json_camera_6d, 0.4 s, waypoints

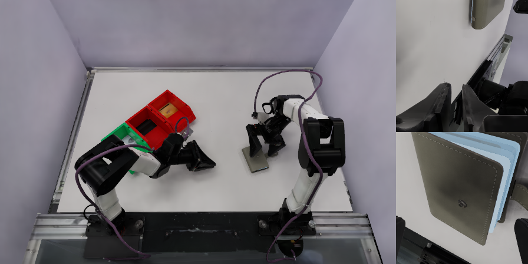R 249 83 990, -38 60 70, 88 0 48, 85. L 52 121 960, 86 1 51, 42 -57 -70, 11. Camera 948, 0 -51 -86
{"right": {"position": [0.249, 0.083, 0.990], "rotation": [-0.288, -0.797, 0.531, 0.880, -0.002, 0.475], "gripper": 0.085}, "left": {"position": [0.052, 0.121, 0.960], "rotation": [-0.285, -0.819, 0.498, 0.420, -0.574, -0.703], "gripper": 0.011}}

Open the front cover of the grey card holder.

{"right": {"position": [0.245, 0.078, 0.994], "rotation": [-0.298, -0.814, 0.499, 0.865, -0.009, 0.502], "gripper": 0.085}, "left": {"position": [0.052, 0.121, 0.960], "rotation": [-0.286, -0.818, 0.499, 0.419, -0.575, -0.702], "gripper": 0.012}}
